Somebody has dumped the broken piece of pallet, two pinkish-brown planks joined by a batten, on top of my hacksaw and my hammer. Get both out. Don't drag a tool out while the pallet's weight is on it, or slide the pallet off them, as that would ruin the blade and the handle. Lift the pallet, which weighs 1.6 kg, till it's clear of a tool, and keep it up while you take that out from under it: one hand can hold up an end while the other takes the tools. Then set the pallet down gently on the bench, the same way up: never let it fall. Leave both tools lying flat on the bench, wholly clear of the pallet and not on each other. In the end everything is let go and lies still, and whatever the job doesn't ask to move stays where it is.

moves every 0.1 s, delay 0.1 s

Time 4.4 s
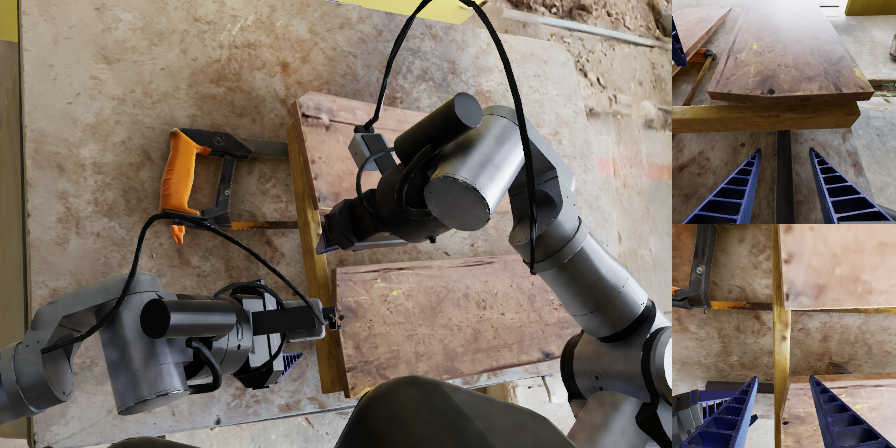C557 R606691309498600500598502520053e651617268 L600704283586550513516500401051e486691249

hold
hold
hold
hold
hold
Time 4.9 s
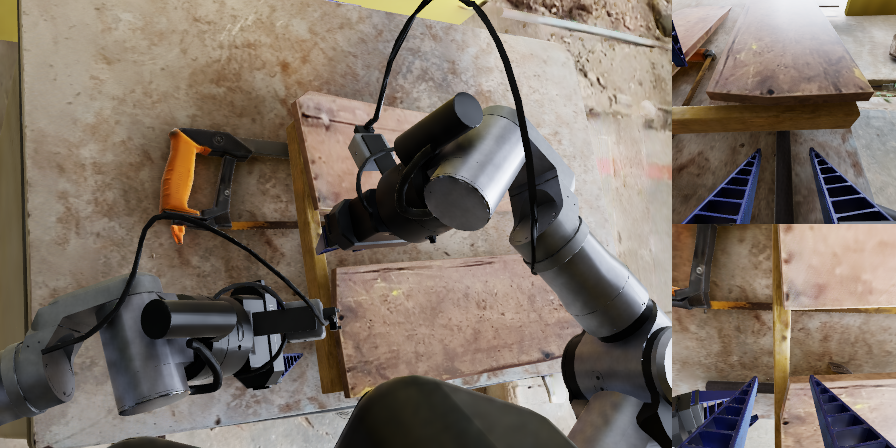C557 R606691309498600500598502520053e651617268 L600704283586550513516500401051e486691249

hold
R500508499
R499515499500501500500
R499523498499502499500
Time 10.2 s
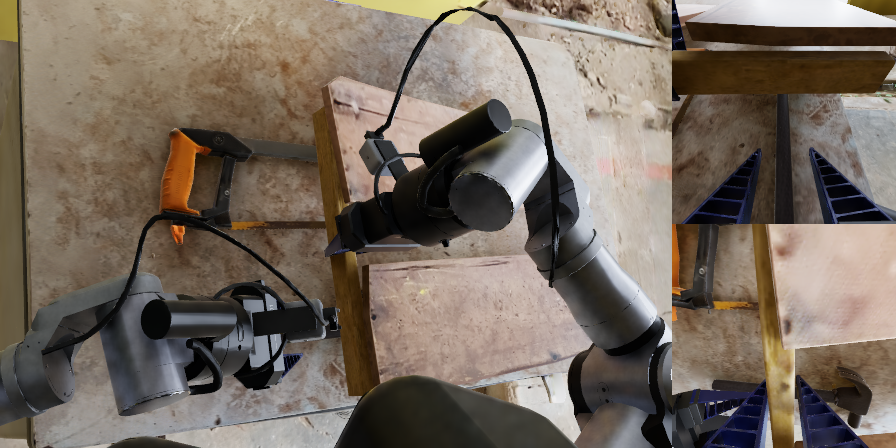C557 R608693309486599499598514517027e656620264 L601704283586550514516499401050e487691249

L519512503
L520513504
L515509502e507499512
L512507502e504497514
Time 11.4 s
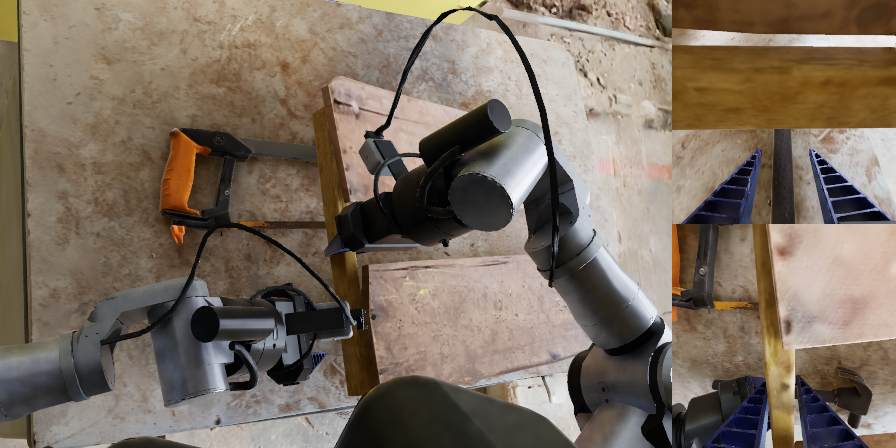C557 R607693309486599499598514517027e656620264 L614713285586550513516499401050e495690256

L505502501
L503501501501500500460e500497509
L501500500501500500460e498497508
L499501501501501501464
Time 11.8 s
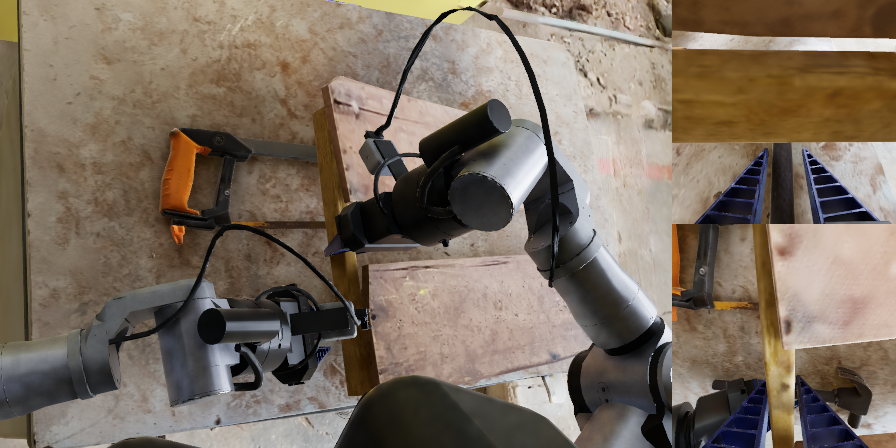C557 R607693309486599499598514517027e656620264 L616713286586550514516500401021e495690257

L500500499500501501480
L500500500500501500480
L500500500500500500480
hold
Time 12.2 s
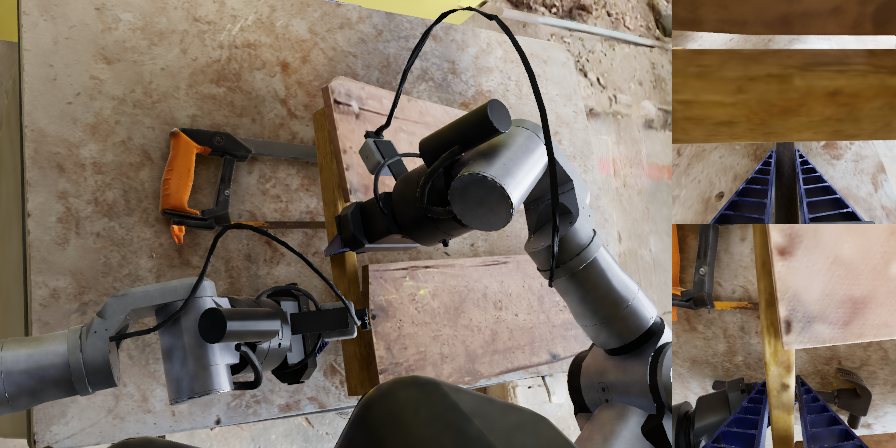C557 R607693309486599499598514517027e656620264 L616713286586550514516500401021e495690258

hold
hold
hold
L495494500
L490489500501500499490
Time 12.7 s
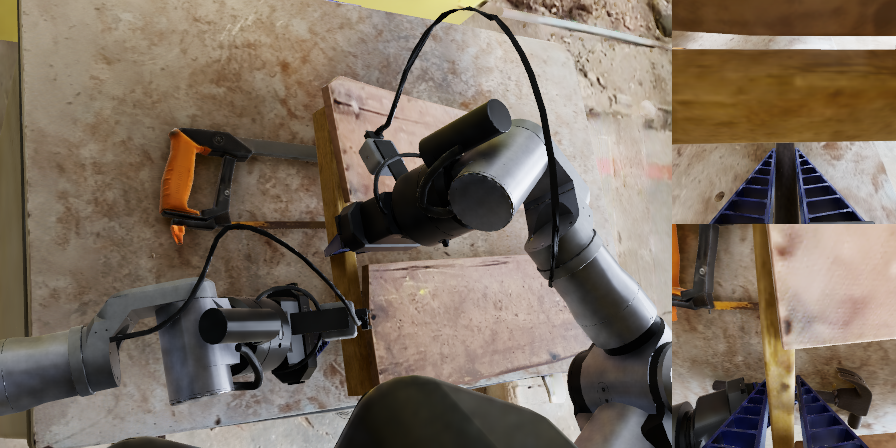C557 R607693309486599499598514517027e656620264 L614713286585551514516500401021e492689258

L479488500
L471488500
L472489501
L473489501500500497490
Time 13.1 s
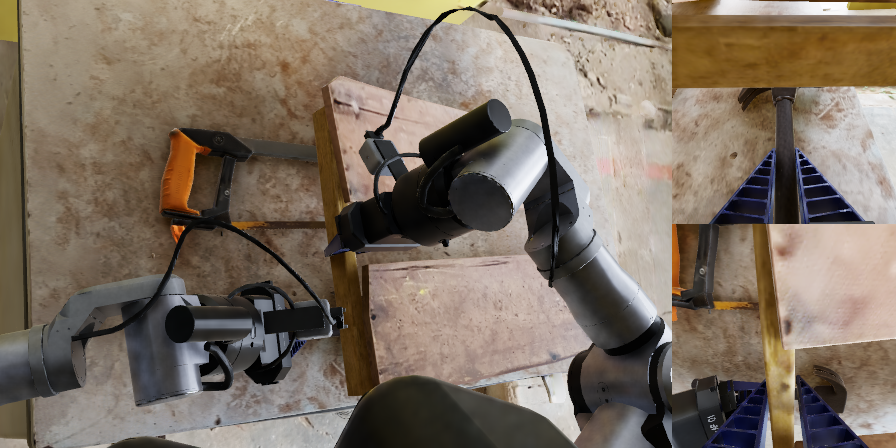C557 R607693309486599499598514517027e656620264 L603712285585552514516500401021e483687257

L470490500500500497490
L469492502
L470492501
L469492501
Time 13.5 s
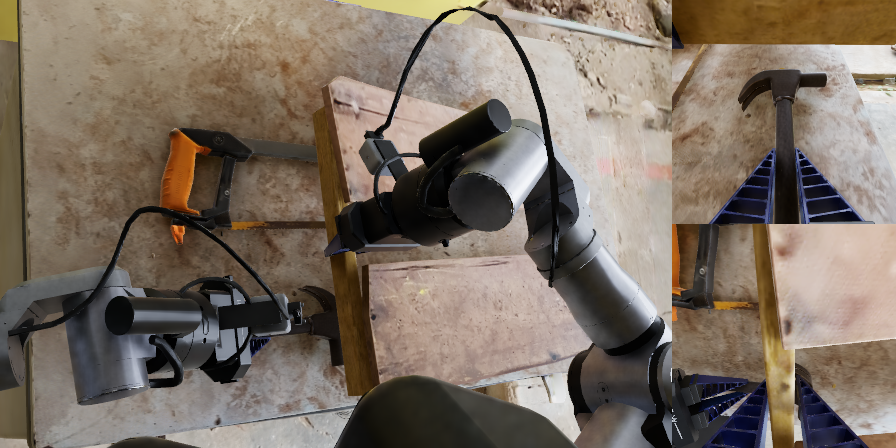C557 R607693309486599499598514517027e656620264 L587711285585551513515500401021e467680254

L469493501
L472492501
L476493501
L482494501
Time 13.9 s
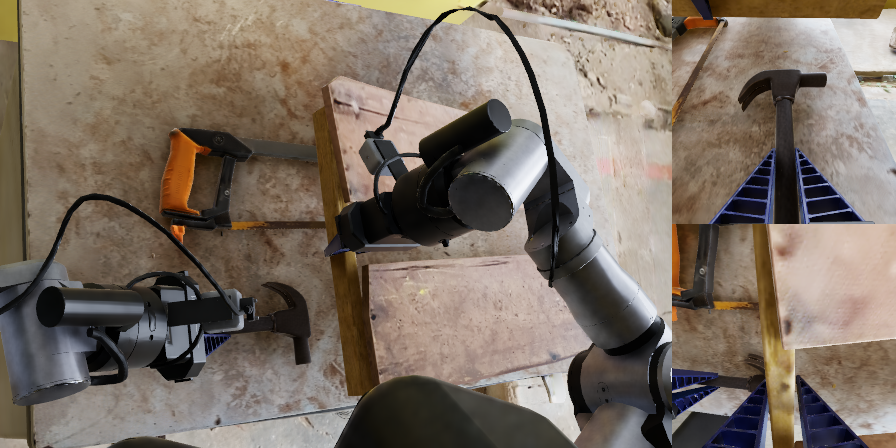C557 R607693309486599499598514517027e656620264 L576711285585551513515500401021e457673252

L486494501
L489493502
L494493502
L498496502
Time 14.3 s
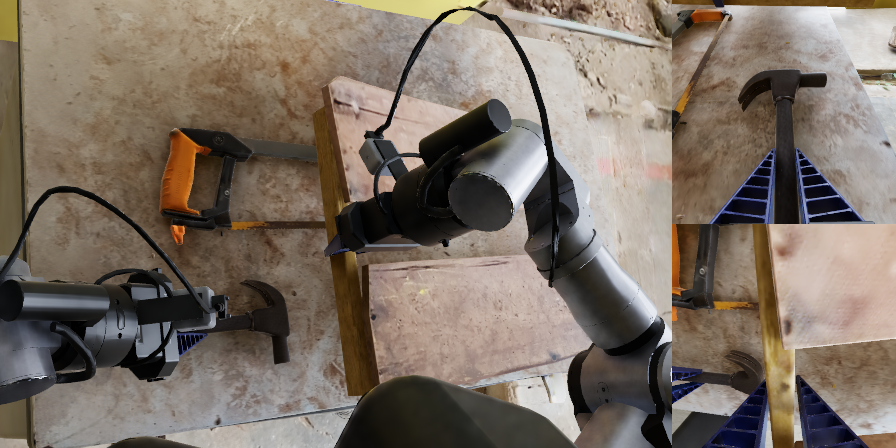C557 R607693309486599499598514517027e656620264 L570711285585551513515500401021e451667251

L499499501
L498501501
L498502501
L499501501501500499490
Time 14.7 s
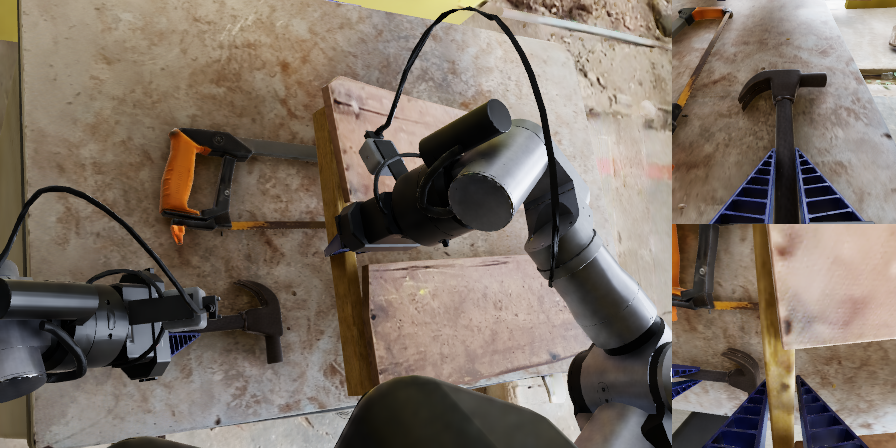C557 R607693309486599499598514517027e656620264 L569713285585550513515500401021e450666251

L499502501
L500500501500500500526
L500500501499499500526
L500499501500500500520
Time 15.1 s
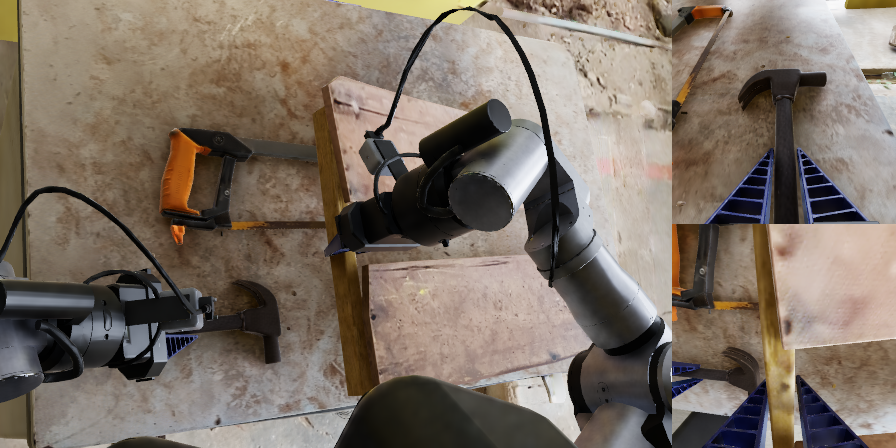C557 R607693309486599499598514517027e656620264 L568713285585551513515500401042e449665251

hold
hold
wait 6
L500490502
L500481503
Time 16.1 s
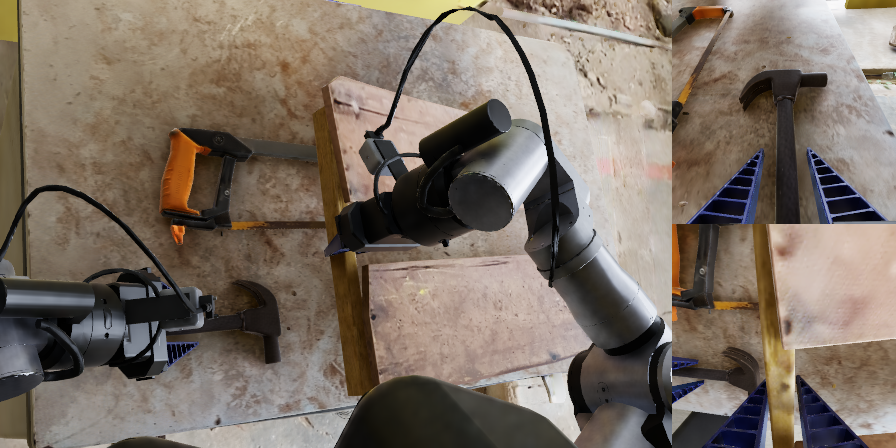C557 R607693309486599499598514517027e656620264 L569711286585550513515500401045e450665252

L499475514498495502500
L497473522495490505500
L499477528495487507500
L499485530494486508500
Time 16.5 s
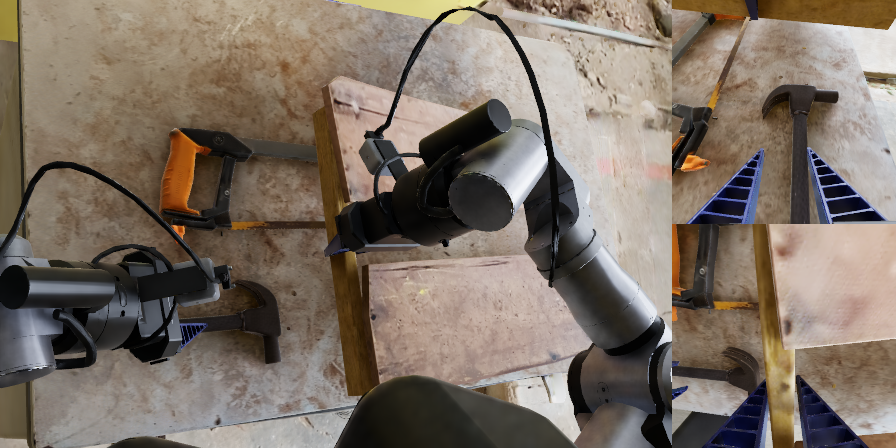C557 R607693309486599499598514517027e656620264 L567703293579558520528494404045e452666257

L499487531493486507500
L499488532493486508500
L500490531493485508500
L501490530493485508500
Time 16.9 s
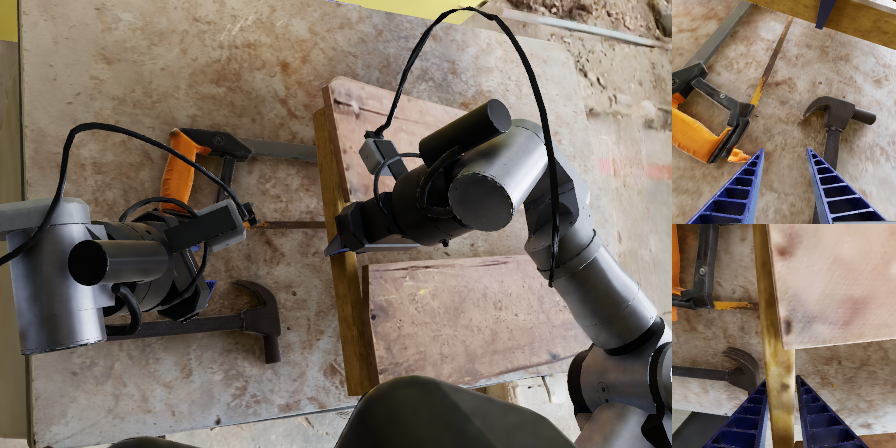C557 R607693309486599499598514517027e656620264 L567699305566569528549487414045e463668269

L502493529492486508496
L503494527492486508500
L504496526492485509500
L505497525491485508500
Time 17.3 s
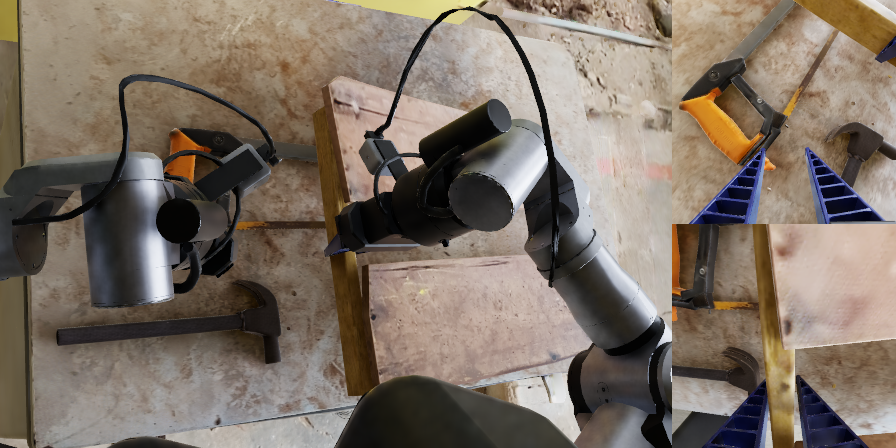C557 R607693309486599499598514517027e656620264 L568696317548582531571485431042e479665285

L506498524491486508500
L506499524492485509500e531474528
L508500523492485509500e530469526
L507501524492485509500
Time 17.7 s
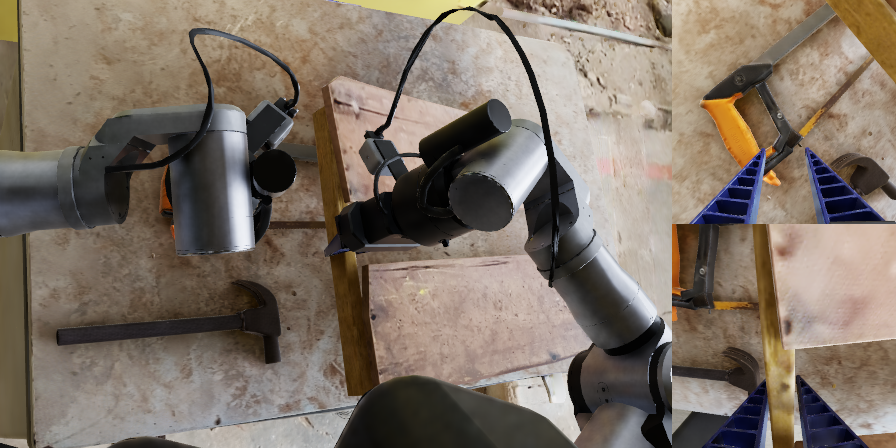C557 R607693309486599499598514517027e656620264 L570696326533589530584486448042e492658294

L508502522491485509500
L508502521491485509500e535471515
L507502520491485508500e531468513
L505502519493487507500
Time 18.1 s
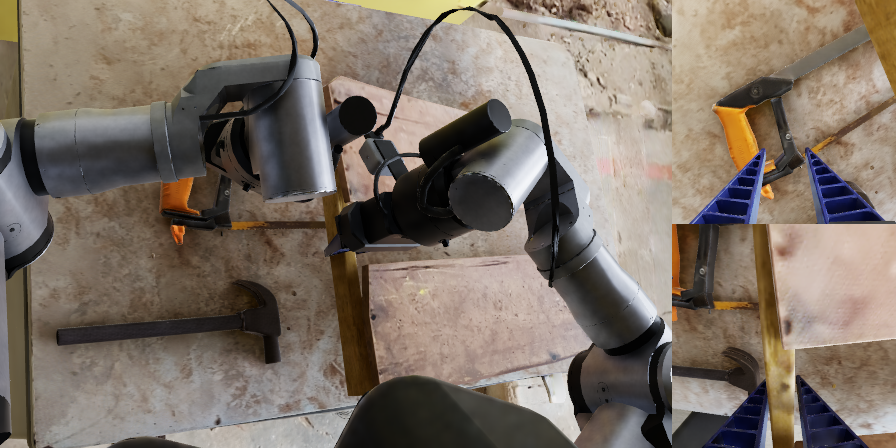C557 R607693309486599499598514517027e656620264 L574697335515596522595492471042e507647300

L504503513495491506500
L501506508496493505500
L500508505496494503500e510485502
L499508503497495503500e506485503
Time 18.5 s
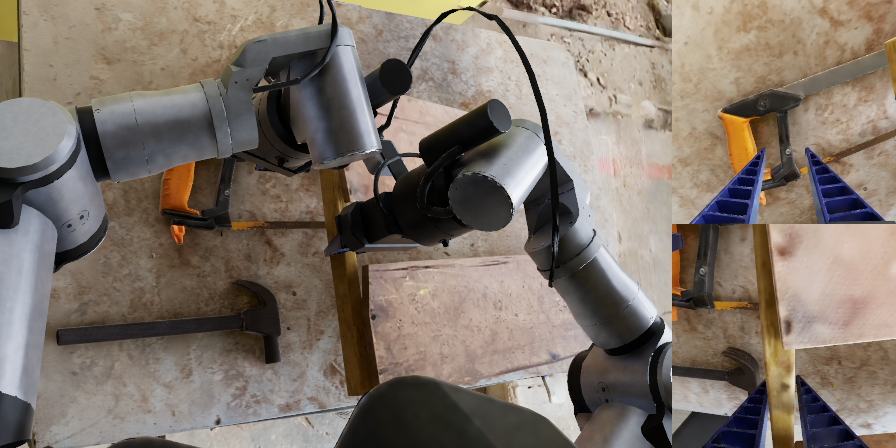C557 R607693309486599499598514517027e656620264 L576699337509598517598495479042e514642301

L498506506499495503500
L501507503498496503500
L501507502497496503500
L500506503498496502500e509491500
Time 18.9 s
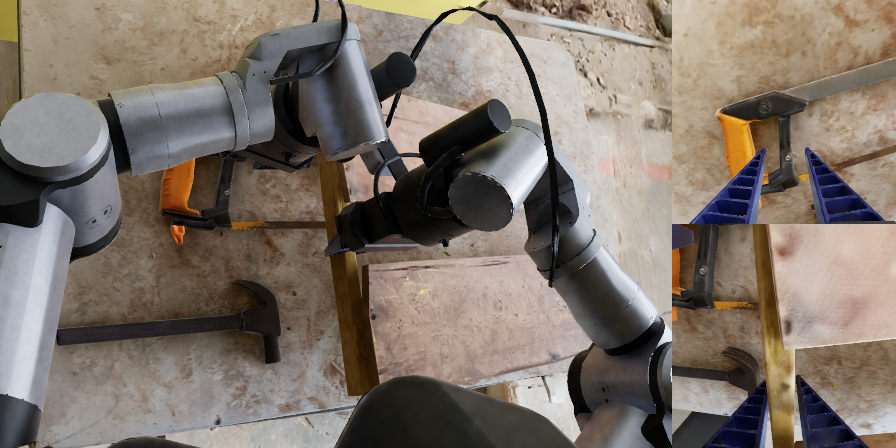C557 R607693309486599499598514517027e656620264 L576702339503599514599499486042e518638301

L499504502499497501500e503492501
L498501503
hold
hold
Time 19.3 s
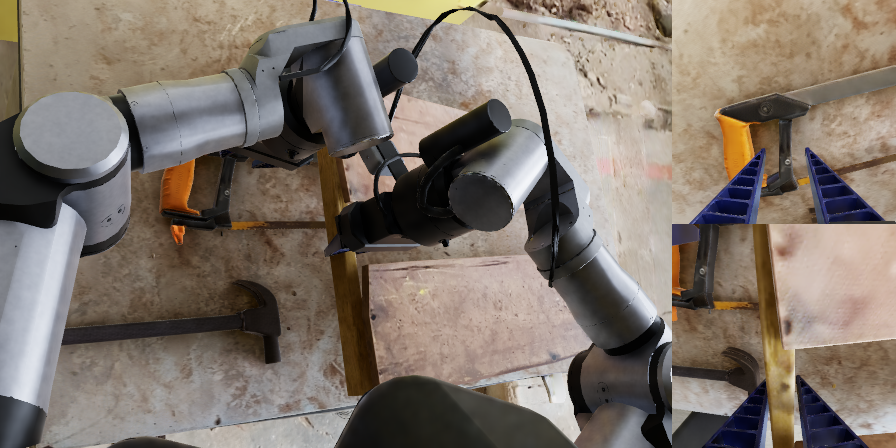C557 R607693309486599499598514517027e656620264 L576702340502599514599500488042e519637301

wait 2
L500507499
L500514499
L499519498499501501500
L499517499
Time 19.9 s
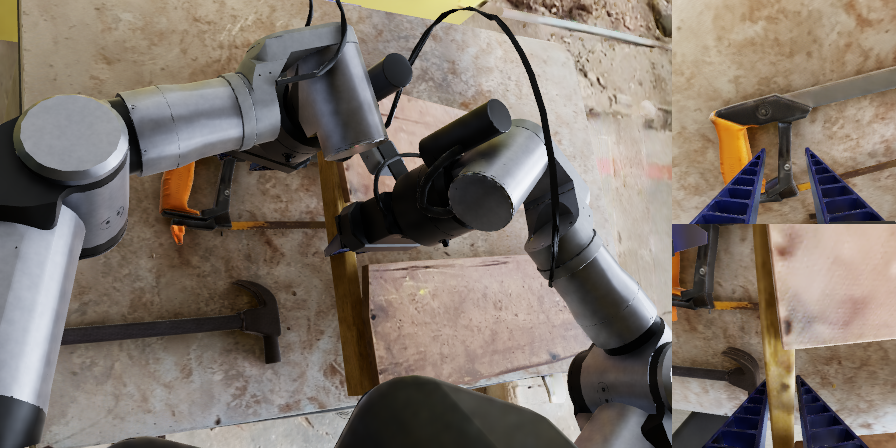C557 R607693309486599499598514517027e656620264 L576707339502599513599500487042e519639301

L498514500
L498511500
L499510499
L499509500e500498501
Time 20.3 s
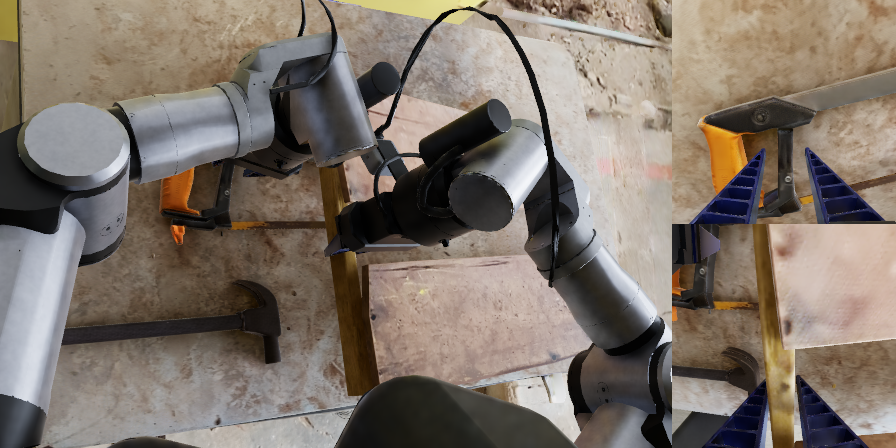C557 R607693309486599499598514517027e656620264 L576711339502599513599500487042e519640300

L499508500e500497501
L498506502
L499507501
L499506500
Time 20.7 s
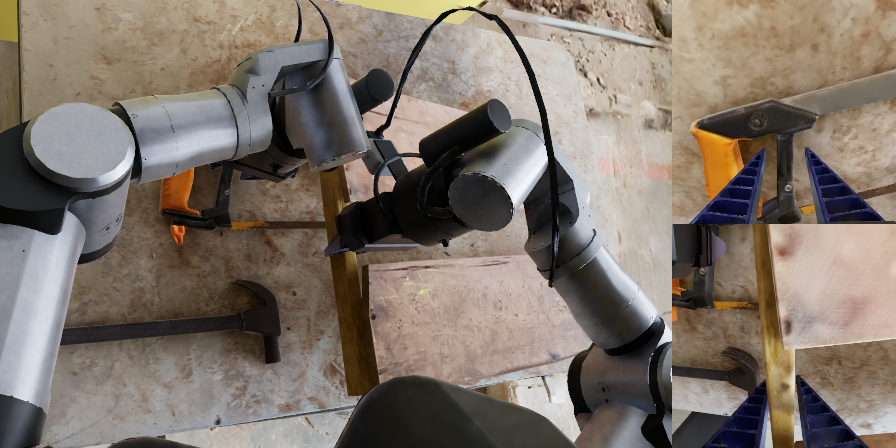C557 R607693309486599499598514517027e656620264 L576714339502599513599500487042e520640300

L498503500500500501460
L499502500500500501460
L499501500500500500473
L499501500500500500483
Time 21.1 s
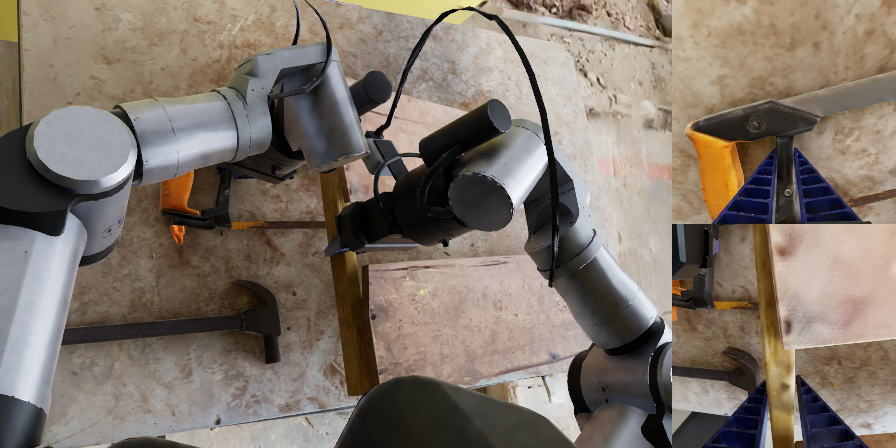C557 R607693309486599499598514517027e656620264 L576714339502599513599500487018e520641300

L499501501500500500483
L499501501500500500483
hold
hold
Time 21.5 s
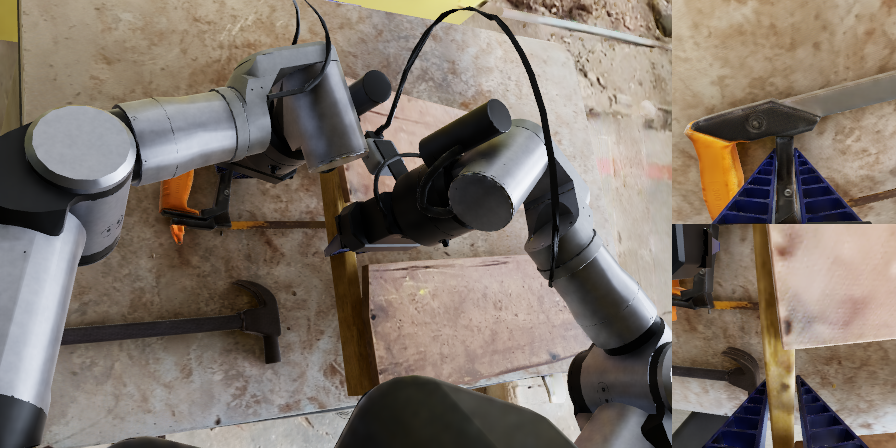C557 R607693309486599499598514517027e656620264 L576714339502599513599500487018e518641300

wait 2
L498494500501499499490
L498487500501497498490
L487487498501491498490
L478491495501485497490
L471496494500483499490
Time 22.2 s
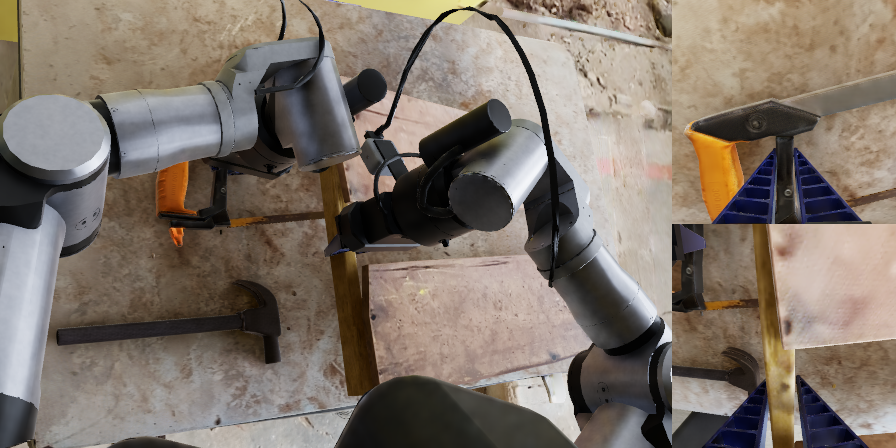C557 R607693309486599499598514517027e656620264 L568712338501599514600498505018e510641301

L473496494500484499490
L473496494500484499490
L471496494501483499490
L473496494501483499490e471493499
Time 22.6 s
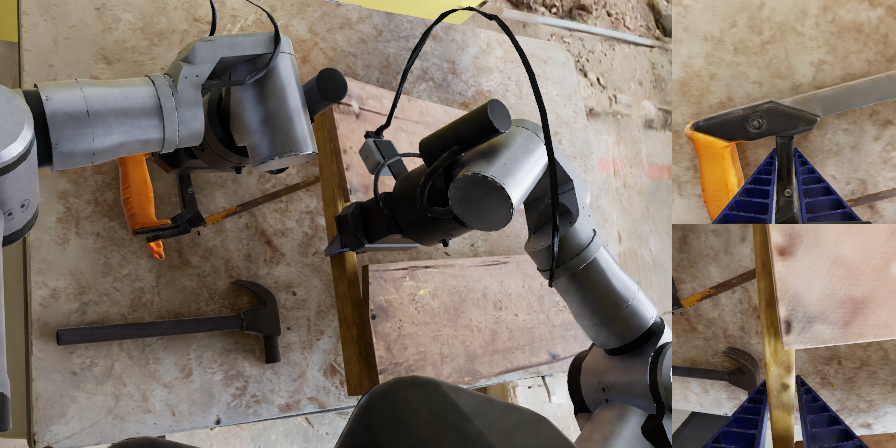C557 R607693309486599499598514517027e656620264 L555711335497599514595498531018e498641301

L475496495500485499490e474490499
L485497498501492500490
L490498498501490499490
L488498497500485499490
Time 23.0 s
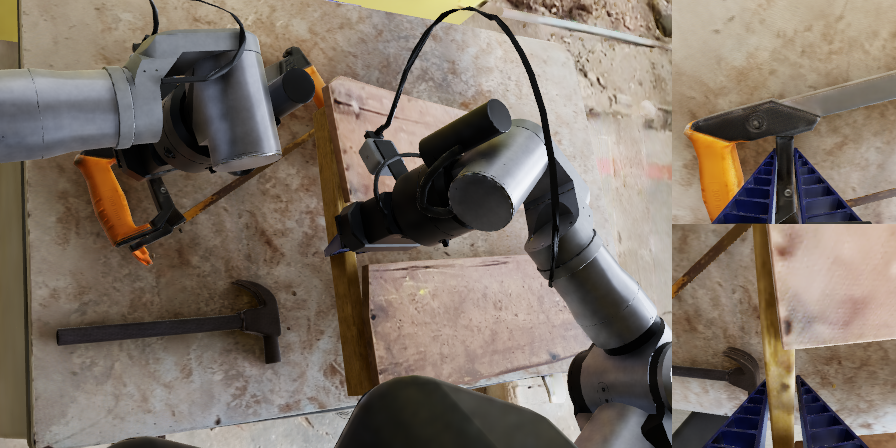C557 R607693309486599499598514517027e656620264 L548711333495599514589498546018e491640301

L490497500500490500490
L496498499501490499490e495491501
L496498499501485499490e494490501
L492498501501484500490
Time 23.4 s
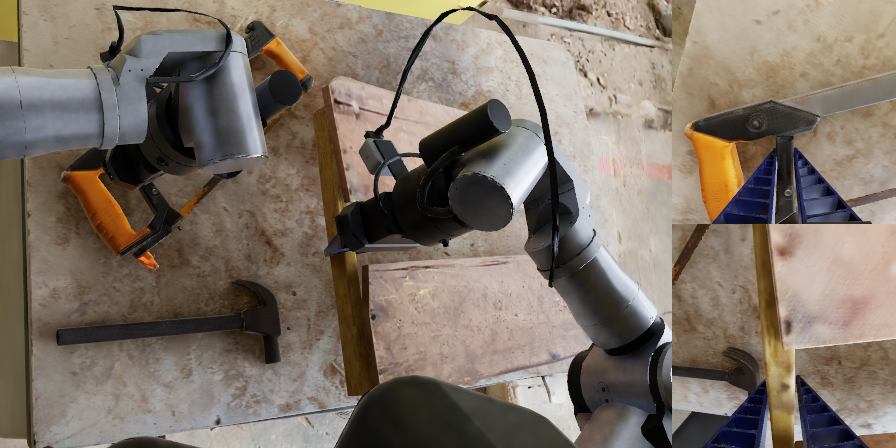C557 R607693309486599499598514517027e656620264 L544712333492599513577498563018e488639301

L494498500500484499490
L496498500500490499490
L499500501500496500490
L500503501499497500490e502494502
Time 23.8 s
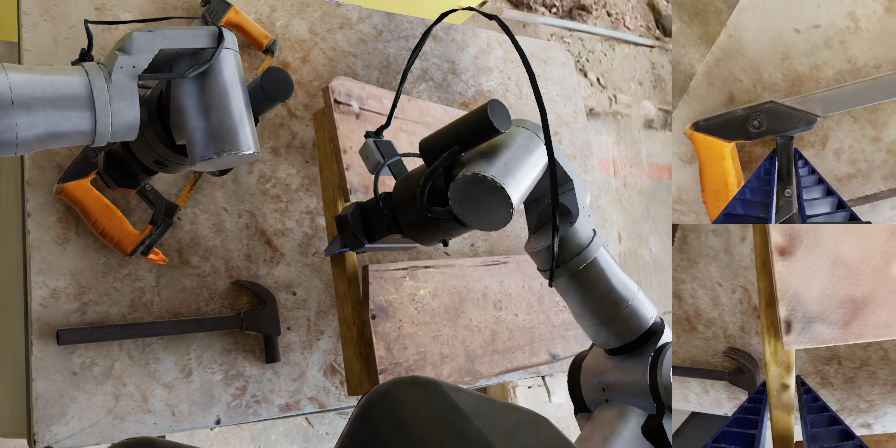C557 R607693309486599499598514517027e656620264 L542713332490599510566499575018e488638301

L500505501499496500490e503493502
L499503503500495501490
L499502501499497501490
L500500500499499500523
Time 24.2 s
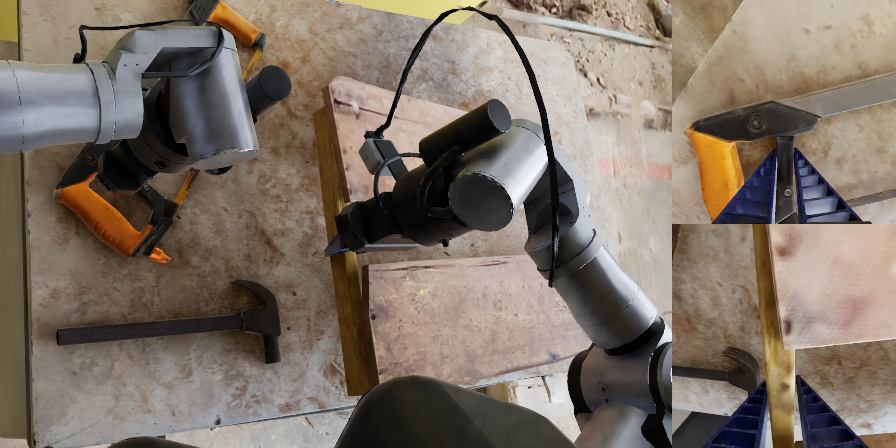C557 R607693309486599499598514517027e656620264 L541714333489599509562500578019e488638301

L500500499500500500523
L500500499500500500518
hold
hold
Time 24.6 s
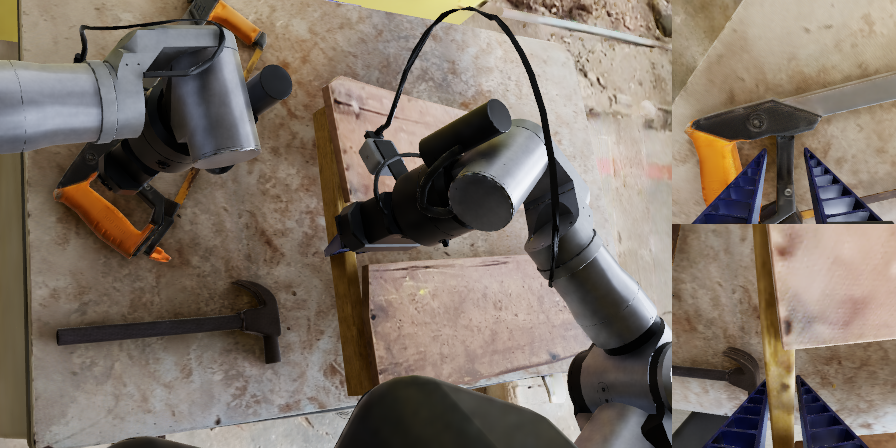C557 R607693309486599499598514517027e656620264 L542714333489599509562500578040e488637301

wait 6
R499506500500500499490 L500493500
R498512500500500497490 L500486500
R498521499501500495490 L501476501
R498526499501500494490 L500471500
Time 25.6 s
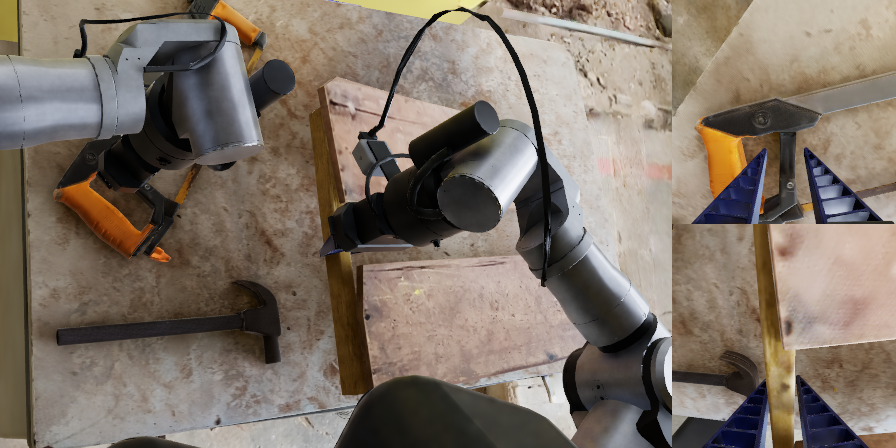C557 R606699310491600500598509517027e654622266 L541708332489599508562501578040e487634301

R498527498500500494490 L497468498
R499525498500500495490 L495470496e491475500
R500516499500500497490 L497480498e494478500
R500511499500500498490 L496484500
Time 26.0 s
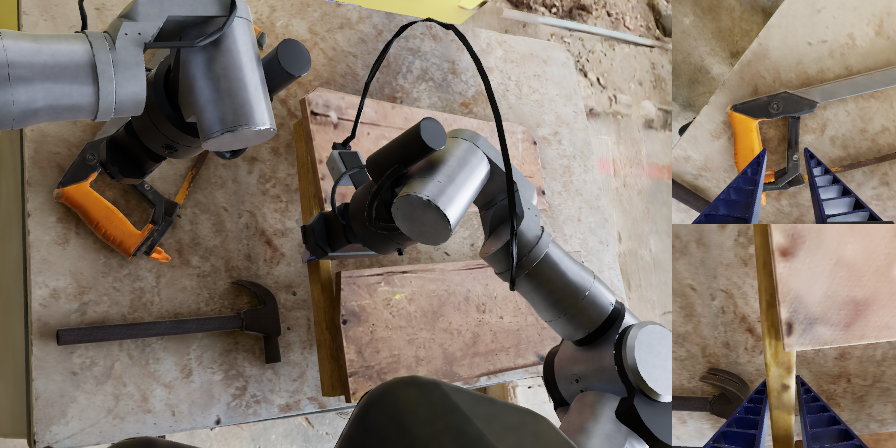C557 R605707309497600500598503517027e651625268 L539698331489599508562500578040e485627301

R500510500501500498490 L495485497
R501510499 L496485498
R501508498500500498490 L498488498
R501507499 L498490498e497483498
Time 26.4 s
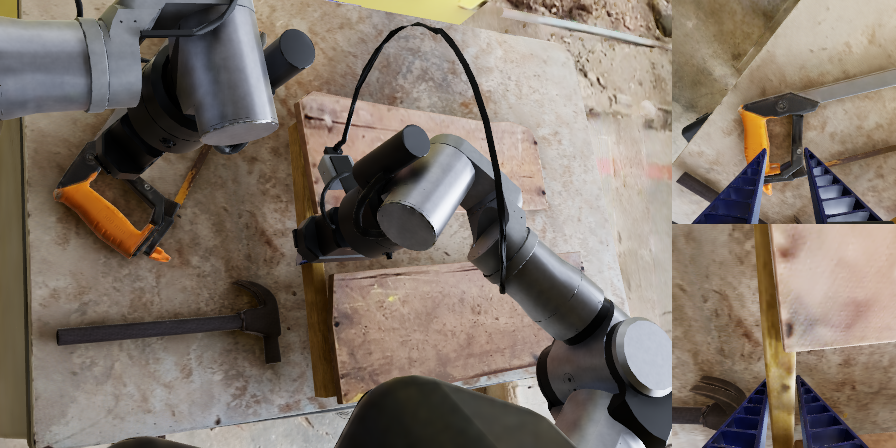C557 R605710309499600501599501517027e650626269 L537693329489599508562500578040e483623301

R501505499 L499493499e498482499
R501506500 L500496501
R501508500501500498490
R501508500
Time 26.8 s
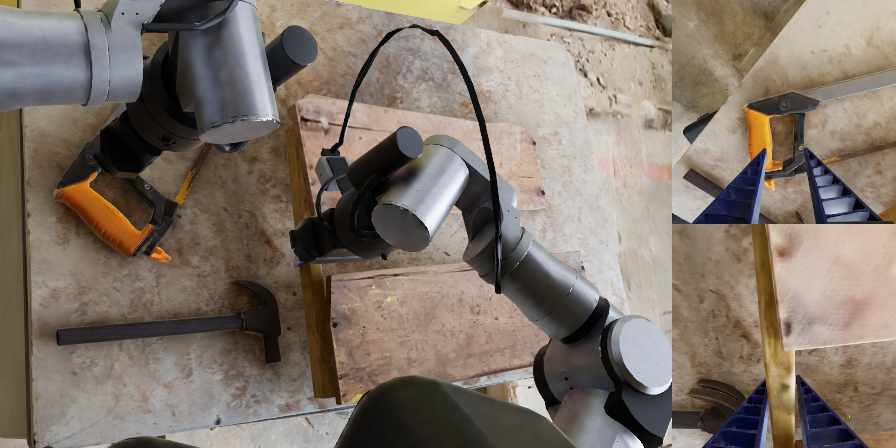C557 R605711309500600501599500516027e650627269 L537692329489599509562500578040e483619300

R501508499
R501509499500499498490e498509501 Le501491499
R502509499 Le501490499
R502506500 L498499502
